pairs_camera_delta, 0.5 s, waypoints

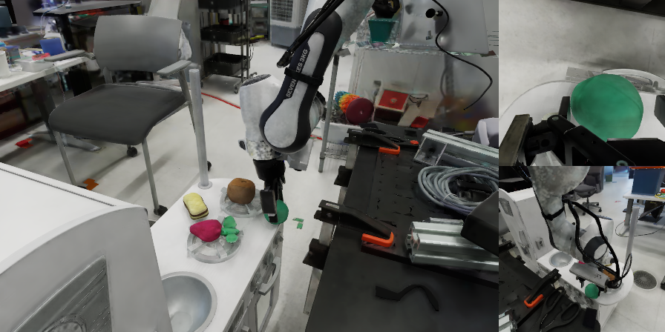R 72 118 864, 17 89 43, -24 46 -86, 83. Camera 598, 0 -84 -54

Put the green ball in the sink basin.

position x=-3 y=+4 z=+10 rotation rx=+1.6 ry=-1.9 rz=+0.2 grip=-63
